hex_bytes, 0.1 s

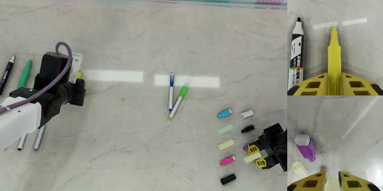R 287 720 103, -40 90 -14, 40 4 -91, 13. L -193 731 304, 6 84 53, 98 4 -18, 14. Camera 755, 0 94 35, 100 0 0

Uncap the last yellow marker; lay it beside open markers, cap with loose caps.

80A8028187FA804801FFF7EB80281F7FE80B7FDFFF
